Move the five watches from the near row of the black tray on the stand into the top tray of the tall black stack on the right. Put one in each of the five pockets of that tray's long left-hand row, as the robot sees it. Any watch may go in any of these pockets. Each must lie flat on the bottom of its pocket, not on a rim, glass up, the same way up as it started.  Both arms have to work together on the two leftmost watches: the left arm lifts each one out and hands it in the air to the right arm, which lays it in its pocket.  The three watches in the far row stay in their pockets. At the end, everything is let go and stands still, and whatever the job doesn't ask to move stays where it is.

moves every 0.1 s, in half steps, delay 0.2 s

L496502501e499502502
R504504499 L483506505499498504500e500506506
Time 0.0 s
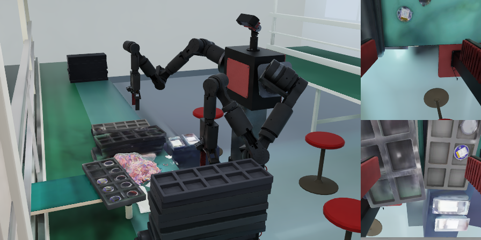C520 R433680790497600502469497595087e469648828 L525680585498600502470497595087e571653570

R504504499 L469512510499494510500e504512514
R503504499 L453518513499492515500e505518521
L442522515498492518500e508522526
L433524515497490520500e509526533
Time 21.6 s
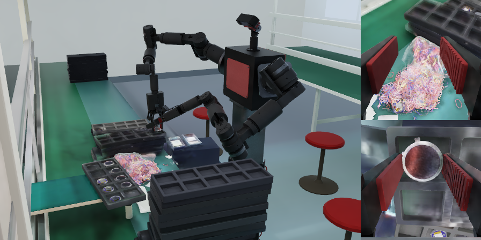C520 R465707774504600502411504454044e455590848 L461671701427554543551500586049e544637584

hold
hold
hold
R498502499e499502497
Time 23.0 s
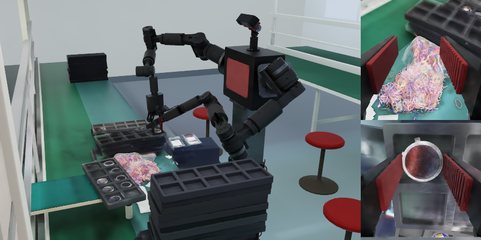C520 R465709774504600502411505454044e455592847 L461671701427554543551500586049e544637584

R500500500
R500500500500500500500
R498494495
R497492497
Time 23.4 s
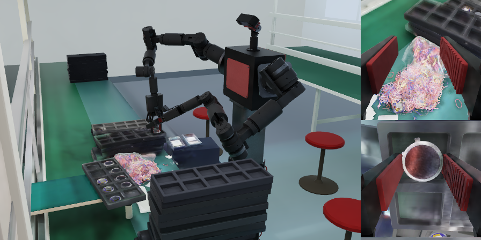C520 R464709774503600502411504455044e455592847 L461671701427554543551500586049e544637584

R501496498
hold
hold
hold
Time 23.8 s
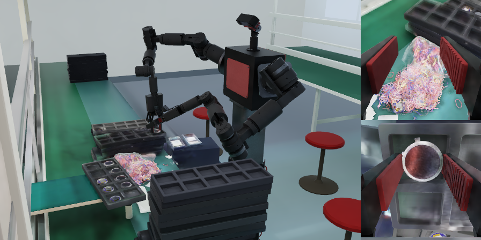C520 R464709773504600502411504455044e455592847 L461671701427554543551500586049e544637584

hold
R504502501e500500500
R508502507501500498500e501500503
R510502508e501500503
R505502504e500500500
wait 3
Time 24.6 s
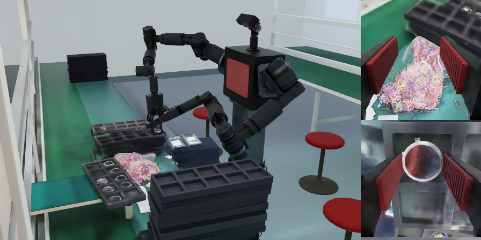C520 R465709774504600502411504454044e455591848 L461671701427554543551500586049e544637584

hold
R500502500
R498504499
R500504500
R500504500
R500506500
R500506500
R500506500e497488490
R500506500e497486490
R500504500
R501504498
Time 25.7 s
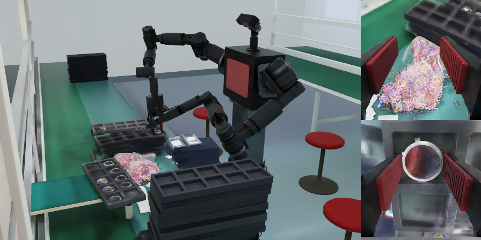C520 R465710774504600502411505454044e455591847 L461671701427554543551500586049e544637584

R500504500
R500506500
R500506500
R500504500
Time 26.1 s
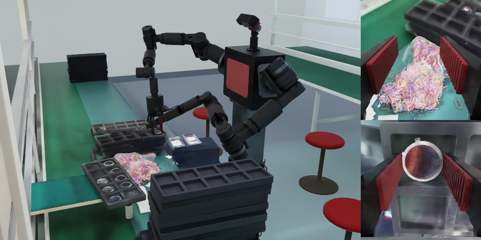C520 R465711774504600502411505454044e455590846 L461671701427554543551500586049e544637584

R500506500e497490490
R500506500e497490490
R500504500
R500504500
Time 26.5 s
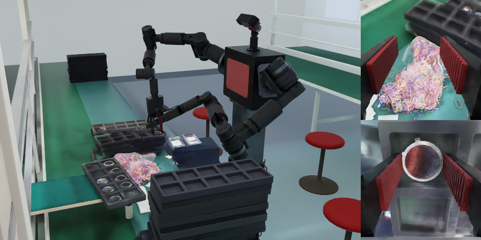C520 R465712774504600502411505454044e455590846 L461671701427554543551500586049e544637584

hold
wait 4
R500500500500500500514
hold
R500500500500500500496
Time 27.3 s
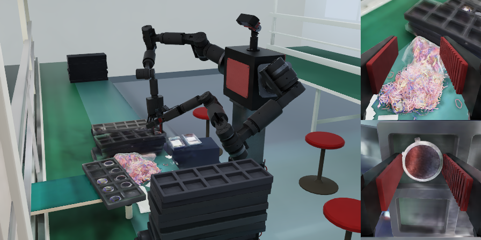C520 R465713774504600502411505454045e454590845 L461671701427554543551500586049e544637584

hold
hold
hold
hold
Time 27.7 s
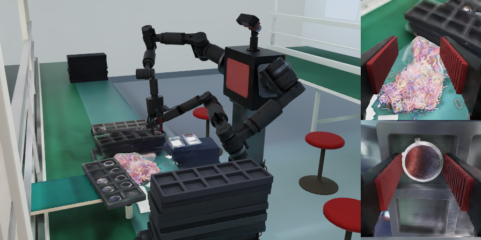C520 R465713774504600502411505454045e454590845 L461671701427554543551500586049e544637584

hold
R500500500500500500504
hold
hold
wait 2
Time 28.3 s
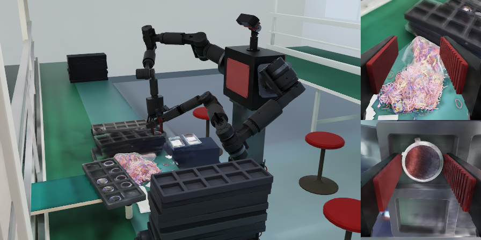C520 R465713774504600502411505454047e454590845 L461671701427554543551500586049e544637584

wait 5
R500496500
R500490500
R500488500
R498488499
R499488497
R501488498
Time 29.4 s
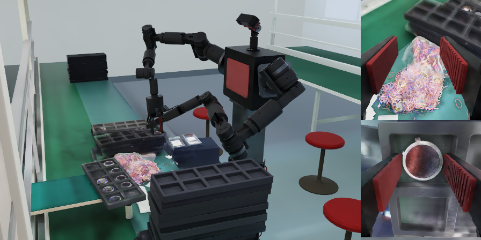C520 R465711774504600502411505455047e455589846 L461671701427554543551500586049e544637584

R501488498e499480496
R498488499e499478496
R498492499
R499496497
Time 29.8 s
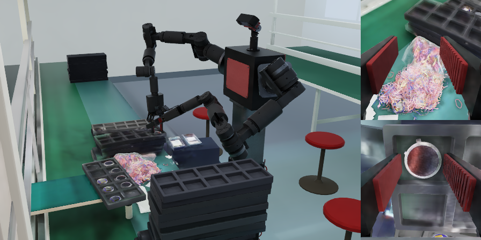C520 R466709774504600502411505454047e455587845 L461671701427554543551500586049e544637584

hold
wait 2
R500476500500500500509
R500450500500500500509
R491440478499514502506
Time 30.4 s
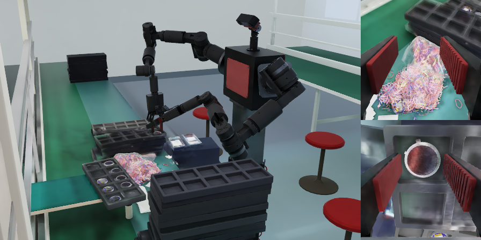C520 R465707774504600502411505454048e455585845 L461671701427554543551500586049e544637584

R486440455499528502500
R485440446499530502500
R483440445499530502500
R484438443499528502500
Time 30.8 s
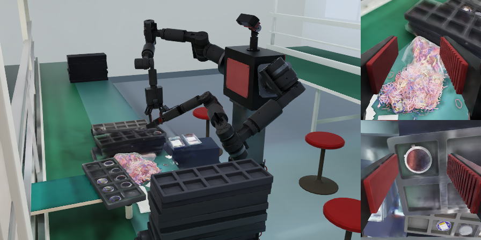C520 R464696769504600502405505468055e454581843 L461671701427554543551500586049e544637584

R486438444499530502500e491478459
R492464468499516502500e496480475
R496488488
hold
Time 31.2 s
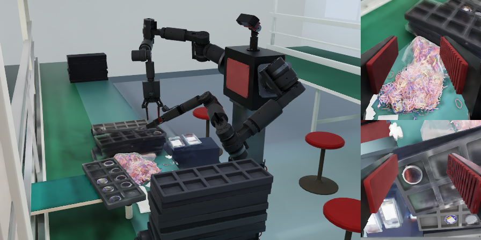C520 R461683758503600500401503489055e453579836 L461671701427554543551500586049e544637584

hold
hold
L493504495500496500500e499500504
L473520480499488496500e494500511
L450538457497478490500e487498519
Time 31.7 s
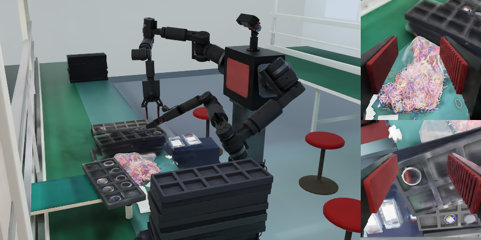C520 R461683757503600500401503489055e452578835 L460671700427553542550500587049e543637585

L429552432496466488500e482496527
L417560411496456488500e477494534
L413564393495448485500e475492542
L415562374495442485500e472490549
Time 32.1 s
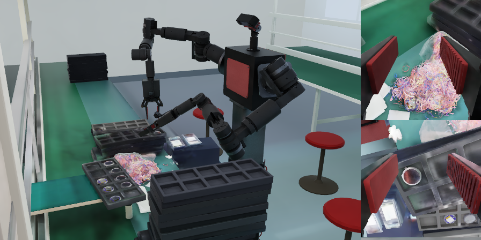C520 R461683757503600500401503489055e452578835 L449680689424560526531498595049e541637589

L422552360495436490500e473486552
L437542348494430492500e472484556
L456528344493428495500e472482560
L476512345494428500500e474480561
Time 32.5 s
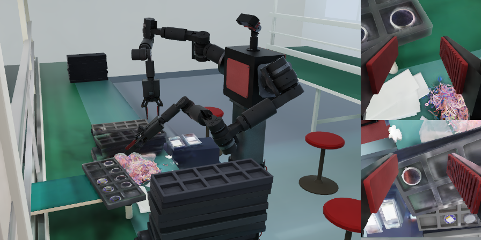C520 R461683757503600500401503489055e452578835 L432693660427567489485500599049e535634599

L495498352493428502500e479480558
L512484364492432504500e481478559
L527474382493436508500e483480553
L534468398492442510500e487480548
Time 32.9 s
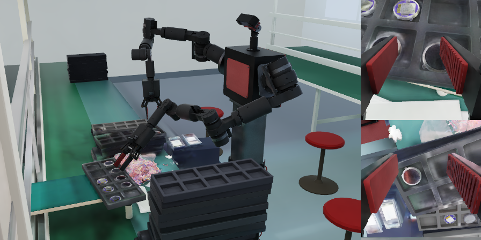C520 R461683757503600500401503489055e452578835 L429695627444566450436504577049e530631611

L538468418493452508500e491482543
L537470439494460506500e494486536
L531476456494470504500e494488528
L518484479497484503500e497492516
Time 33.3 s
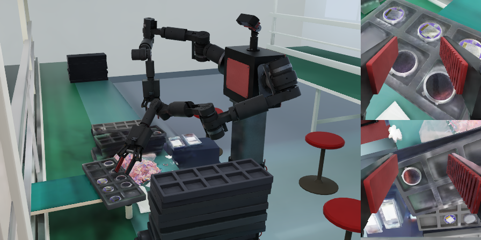C520 R461683757503600500401503489055e452578835 L436689607465560428411502545049e528627620

L506494494499494502500e499498504
hold
hold
hold
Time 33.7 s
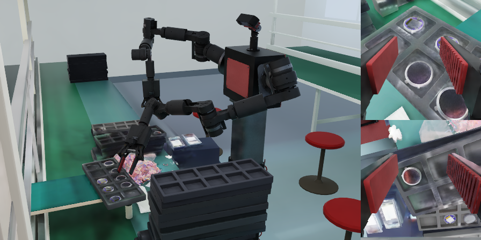C520 R461683757503600500401503489055e452578835 L439687602472558423406501535049e527626624

hold
L499520497e504508506
L498558495e512522519
L500564494e513524524
L503534497e509514512
L502508501
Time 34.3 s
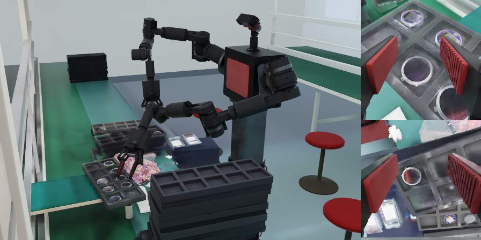C520 R461683757503600500401503489055e452578835 L439693602472558423406500534049e528627625

hold
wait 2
L498510499e504504508
L500530500e508512520
L501532503e510512520
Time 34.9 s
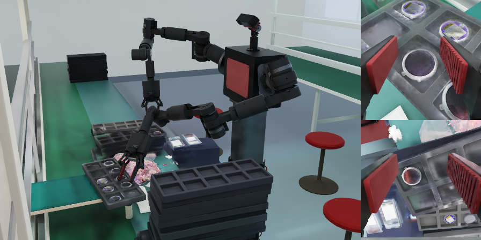C520 R461683757503600500401503489055e452578835 L439697602473558423406501534049e529629627

L502518501e504506512
L500506500
hold
hold
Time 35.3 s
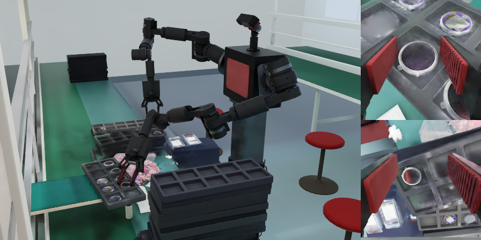C520 R461683757503600500401503489055e452578835 L439701602472558423406500534049e531631630

hold
L500500500500500500489
L500500500500500500489
L500500500500500500492
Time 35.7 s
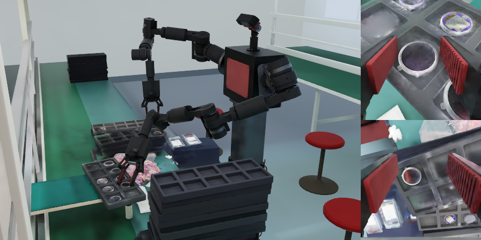C520 R461683757503600500401503489055e452578835 L439701601472558423406500534048e531631630

L500500500500500500495
L500500500500500500495
L500500500500500500495
L499490497500500500505
L498480495
L499470497
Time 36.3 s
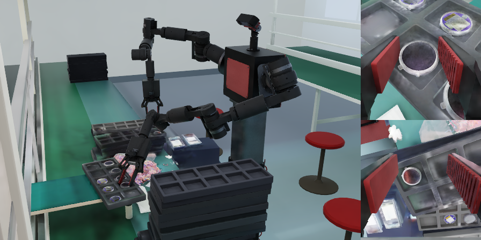C520 R461683757503600500401503489055e452578835 L439701601472558423406500534044e530631630

L501462503
L503450527499514502500
L502440547499528502500
L503438552500532500500
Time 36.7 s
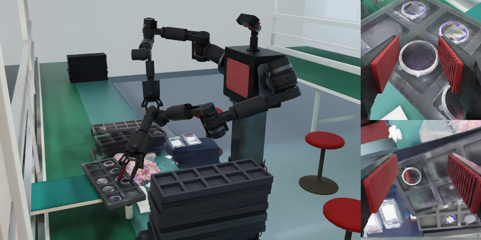C520 R461683757503600500401503489055e452578835 L439694603471558424407501536044e529629625

L503440550499532502500
L503438552499532502500
L505438553499532502500e496480452
L502464530501518503500
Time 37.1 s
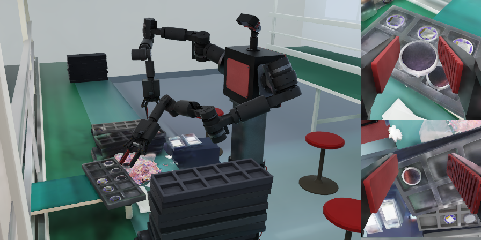C520 R461683757503600500401503489055e452578835 L440680616452557434420501559044e529628611

L498488506
L499498497
hold
hold
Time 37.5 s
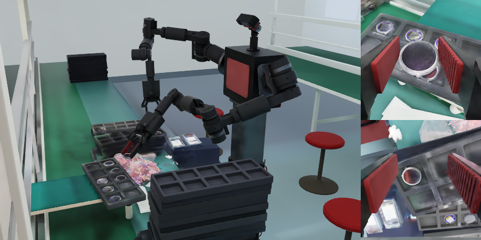C520 R461683757503600500401503489055e452578835 L440675620446557438425499566044e529626606

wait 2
L497504508501504498500e501502498
L487516529502516494500e504506495
L477532560503530492500e508514490
L472542590505544491500e514520486
L474546616506556489500e517526481
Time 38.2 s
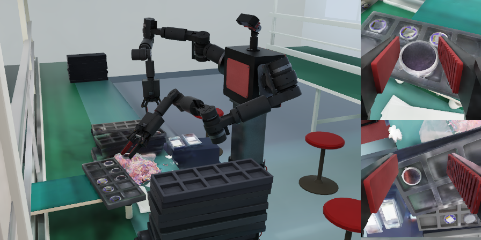C520 R461683757503600500401503489055e452578835 L438677624442559443431501572044e529627606

L480544639507564492500e520528480
L491536658506568496500e523530478
L506524670504570499500e524532479
L522506671508572503500e525530477
